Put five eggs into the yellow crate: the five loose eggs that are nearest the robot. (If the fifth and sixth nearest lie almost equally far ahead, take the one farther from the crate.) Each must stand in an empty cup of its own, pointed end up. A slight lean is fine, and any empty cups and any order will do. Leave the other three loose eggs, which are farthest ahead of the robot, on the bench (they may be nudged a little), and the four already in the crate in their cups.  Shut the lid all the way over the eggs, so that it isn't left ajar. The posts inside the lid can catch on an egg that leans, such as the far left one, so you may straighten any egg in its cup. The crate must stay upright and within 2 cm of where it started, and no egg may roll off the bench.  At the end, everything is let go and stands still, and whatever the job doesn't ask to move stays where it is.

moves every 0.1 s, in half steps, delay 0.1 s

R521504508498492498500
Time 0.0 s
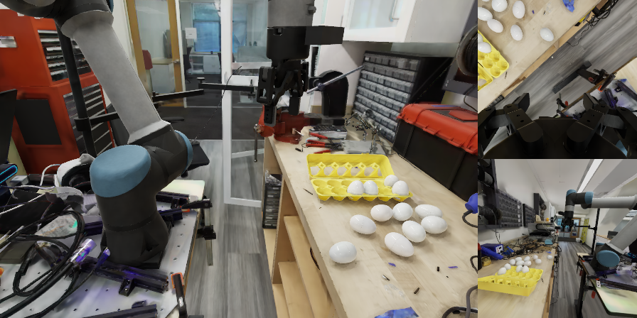C526 R520533367502600500437502422085

R543510516496484498500
R591520534495466493500
R622528547493454491500
R647534558493446487500
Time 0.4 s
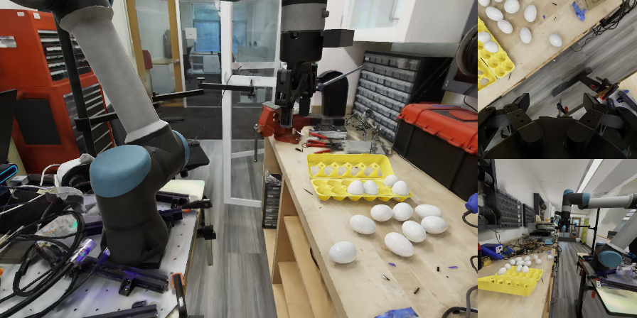C526 R534535372506600498452501412085

R647534558493446487500
R644534555495446488500
R640532555495448488500
R605526542497460490500
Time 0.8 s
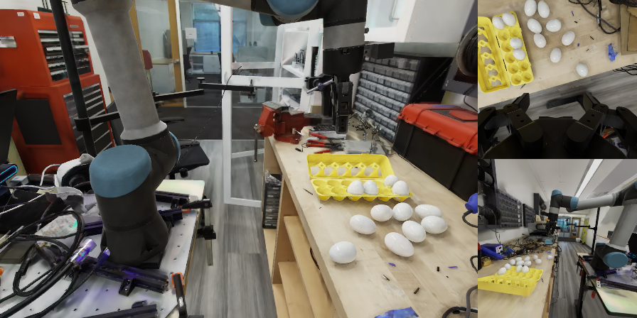C526 R560541382516599498484500401085

R572518531499472494500
R529510513500488498500
R513506507
hold
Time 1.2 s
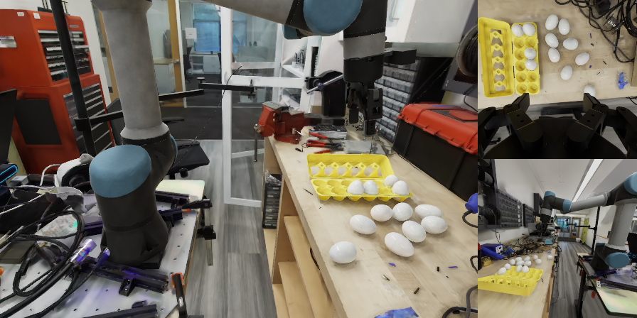C526 R569543386519598499495500400085

hold
hold
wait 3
R510516497497490506468
R523530494497482510468
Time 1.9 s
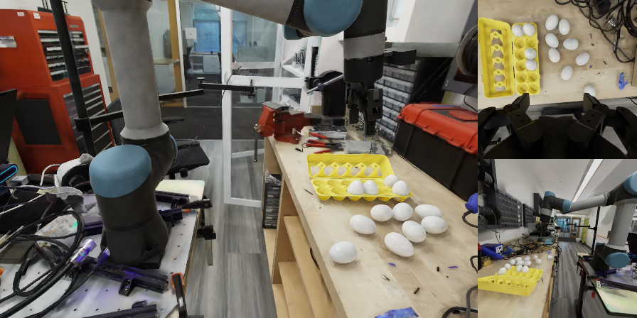C526 R570543386518598499497500400084

R543554488492458523469
R556568483489444533484
R566578478482430539500
R568580478481430536500
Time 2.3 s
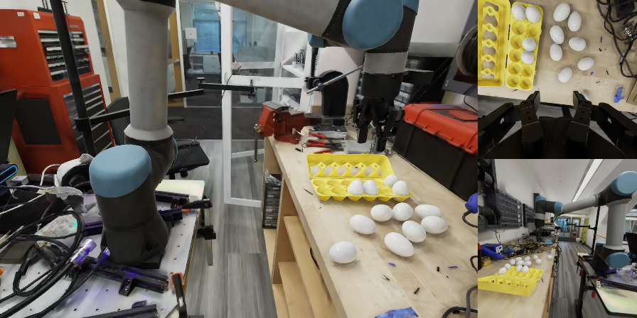C526 R579555383501600496528496404053

R572584476475428532500
R576586477471430530500
R577588475468428525500
R575586475466428525500
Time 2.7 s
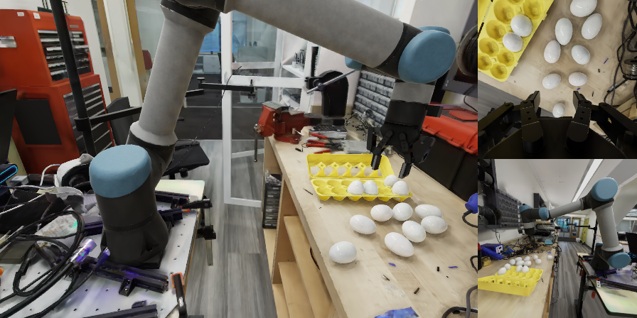C526 R593570379488596476568490428053

R570582476464426521500
R566576478462426517500
R556564481465434511500
R546556482469442507500
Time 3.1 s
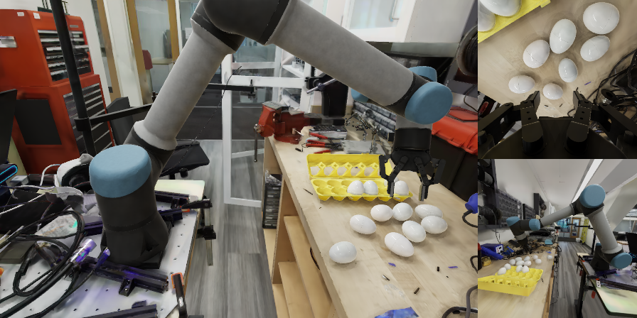C526 R605584375495587450594487469053

R529540489478462504500
R517532491486474503500
R504516496494490499500
R500510498
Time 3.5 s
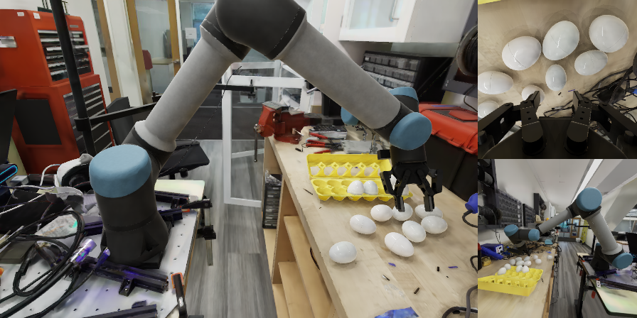C526 R609590373505581441598486489053

hold
hold
hold
R501518494
R499536488
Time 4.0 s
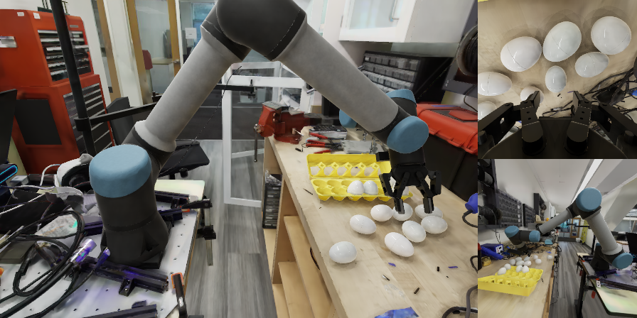C526 R609591373505581441598486489053

R499550484
R499550484500498502500
R501540486
R499530488
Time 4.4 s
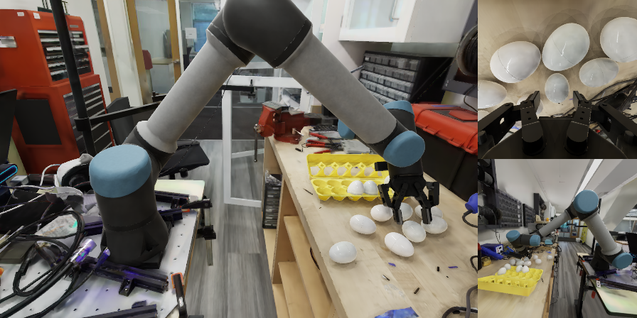C526 R609599371505581441599486490053

R499516492
R499512494
R490504495501502508500
R480502496501502514500
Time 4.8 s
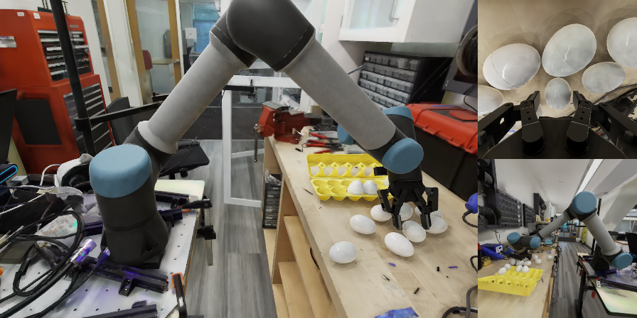C526 R609601370505581441599487490053

R474500496502502520500
R474496498502502520500
R484500497503502514500
R494508497501502506500
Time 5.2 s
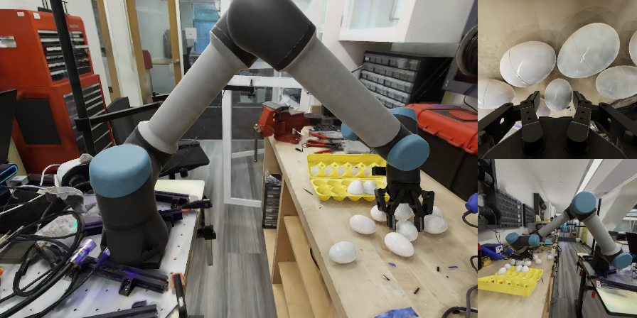C526 R604602370493581442599500489053

R503510494
R503510494
R503506494
R500506496
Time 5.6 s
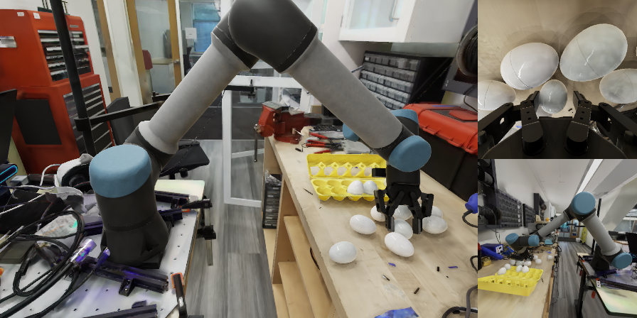C526 R604604370493582443599500489053

R500502496500500500477
R500502496500500500477
R500502496500500500478
R498502496500500500488
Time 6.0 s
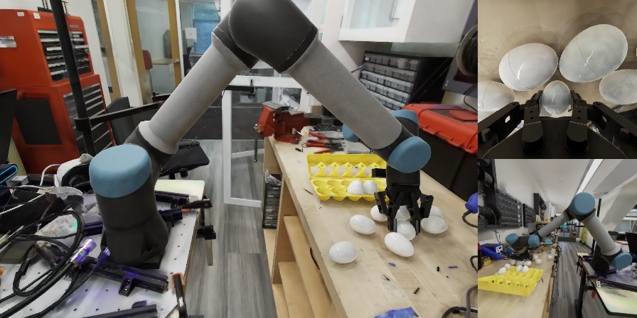C526 R604604370494582443599500489042

R498502496500500500488
R498502498500500502488
hold
hold
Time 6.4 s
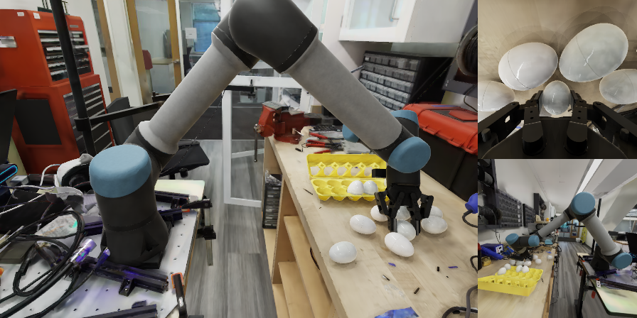C526 R604604370493582442599500489042

hold
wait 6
R498480504502502500490
R497458508504502498490
R485424533525504494490
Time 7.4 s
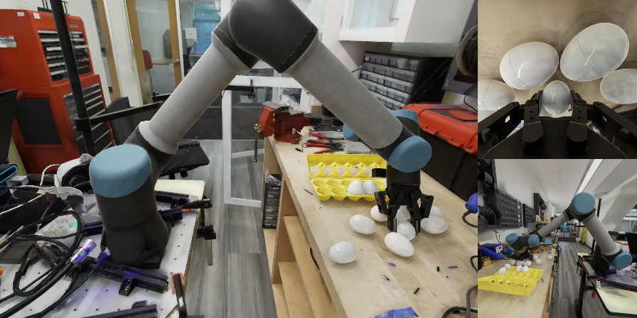C526 R604601370493582443599501488042

R475402554545504490490
R457412576566508484490
R450436582572508480490
R440464589574510479490
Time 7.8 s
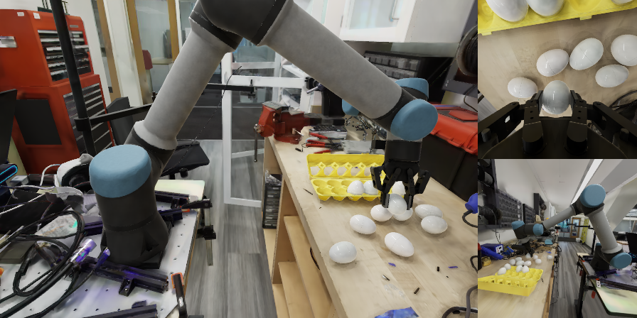C526 R597588382498597475599498484042

R438472591572510476490
R431484594572512476490
R431488594571512474490
R431494594571512474490
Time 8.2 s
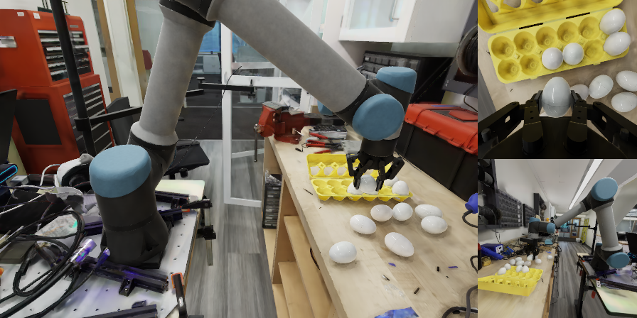C526 R584586399511597521597494475041

R433496592571514472490
R438500585573516472490
R441502579573516471490
R452506564563514474490
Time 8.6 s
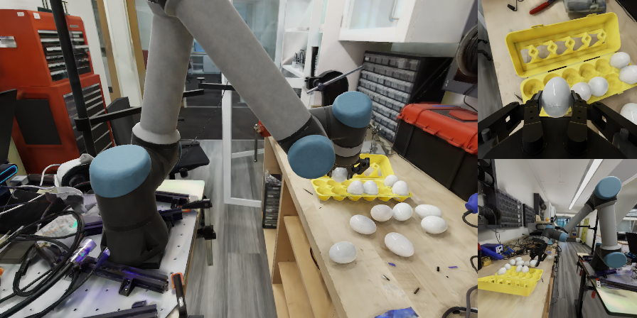C526 R573587415530574560592492462041

R459508554554512477490
R477510532535510485490
R484510521525506490490
R495506506511502495490
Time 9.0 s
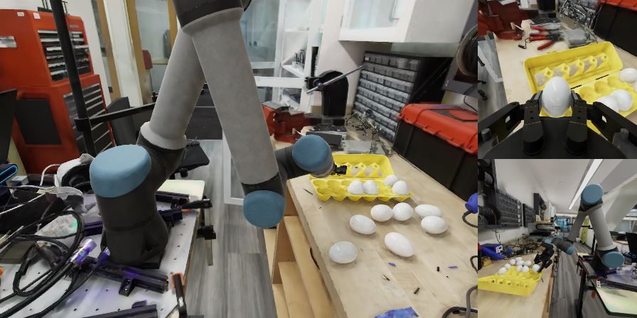C526 R567589423542552574589493455041

R498502504
hold
hold
hold
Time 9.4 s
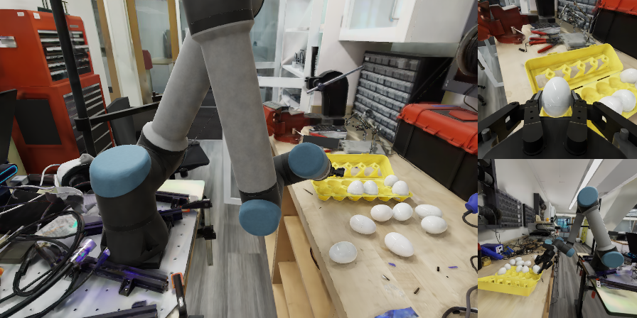C526 R566589423542550576589494454041

R501490492490498503490
R500480482479496508490
R498482454456488518490
R496492431440484525490
R496506409427480529490
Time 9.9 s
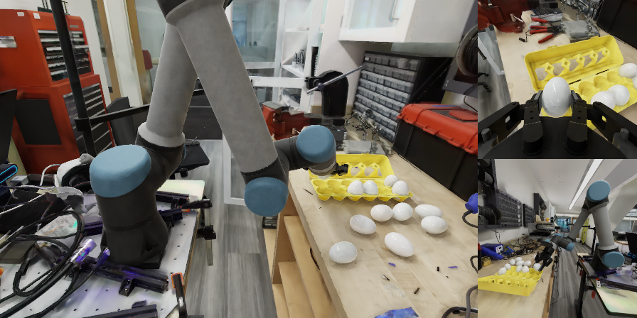C526 R566588416532570564592494461041

R495514403427482528490
R497526401429482528490
R497532403429484528490
R499536422436486524490
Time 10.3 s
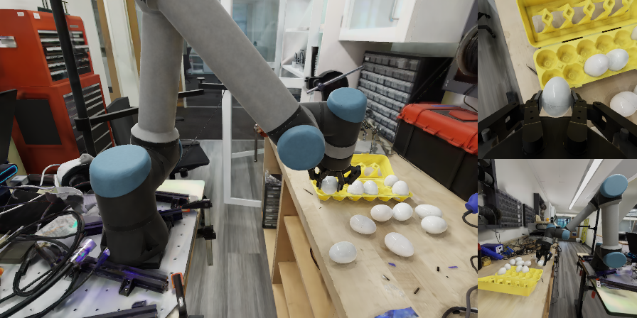C526 R565593397510596527596497474041

R498538438444490519490
R499534466465494511490
R500530480477496508490
R501524494492498503490
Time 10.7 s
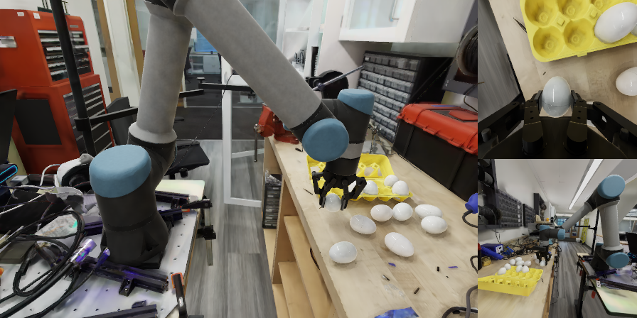C526 R564600389500600501598500479041

R502524498
R502516502
R502510502
R500504502500500500514
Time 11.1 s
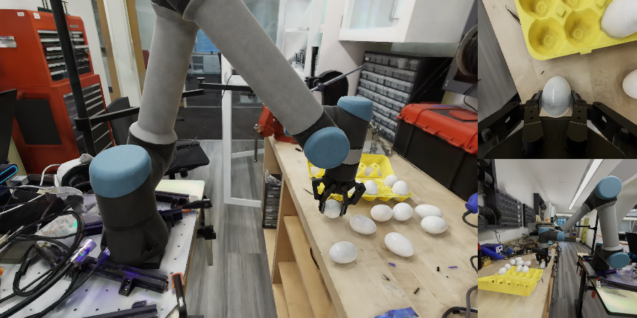C526 R564603388500600499598500479041

R500502500500500500511
R500502500500500500511
hold
hold
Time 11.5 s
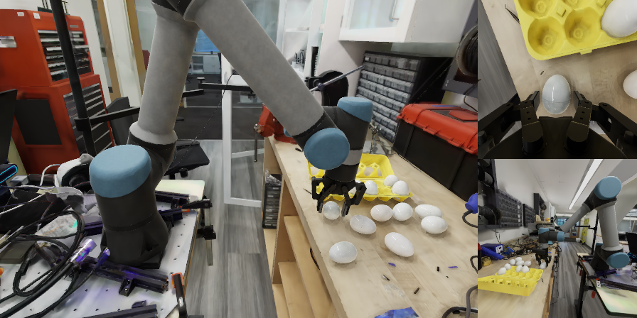C526 R564604388500600499598500479052

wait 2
R500500502488500503505
R500500502475502506505
R500498502449504511505
R500498502432506514500
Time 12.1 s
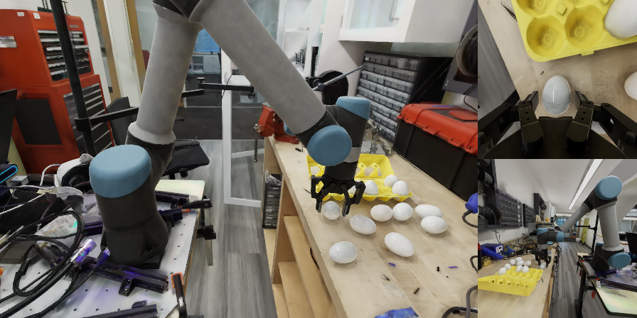C526 R564604388496599485598501478058

R502498502420506519500
R504500502420506519500
R504500502430506518500
R504500502438506514500
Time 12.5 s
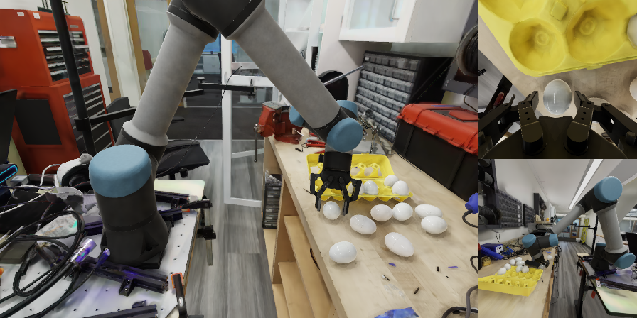C526 R564604389484579440597500474058

R502500500459504510500
R504500500473502508500
R502500500490500503472
R502498502496500502472
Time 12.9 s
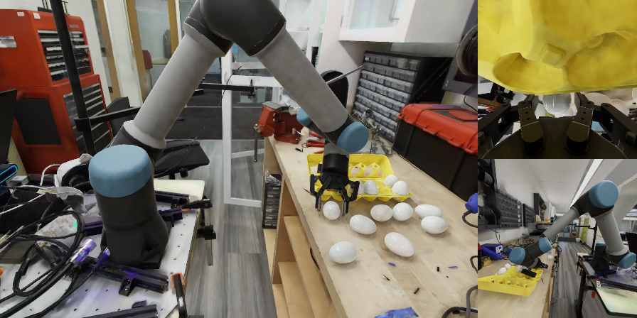C526 R564604389478564426596500472057

R502498502500500500473
R502498502500500500488
R502498500500500500488
R502498500500500500488
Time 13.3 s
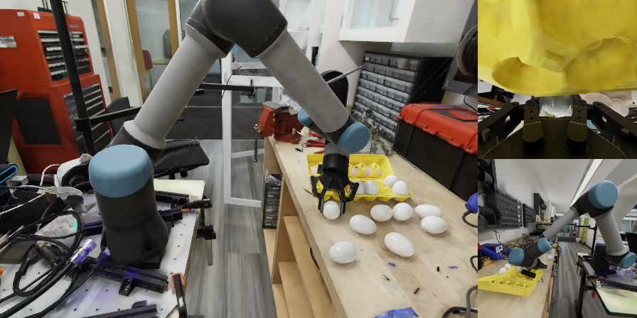C526 R564604389478564426596500472042

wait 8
R504480504506504499490
R509460507510510497490
R527430516529524489490
R542414524544536480490
R556412529555546471490
